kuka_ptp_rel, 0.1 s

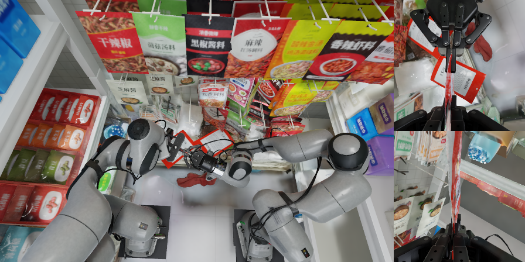R joints -59 59 68 -161 114 122 -49, 309 106 390, 34 91 24, -85 40 -34, 4. L joints -17 -51 -3 -170 -5 136 98, 326 160 410, 27 -13 -96, -87 40 -30, 7. Camera -37 23 1277, 45 1 -89, 4 -100 1

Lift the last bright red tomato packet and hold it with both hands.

R: PTP_REL {A1 0.00, A2 0.08, A3 -0.03, A4 0.00, A5 0.00, A6 0.00, A7 -0.02}
R: GRIP(0.0)
L: PTP_REL {A1 -0.23, A2 -0.08, A3 -0.06, A4 -0.18, A5 -0.18, A6 0.07, A7 -0.08}
L: GRIP(0.0)
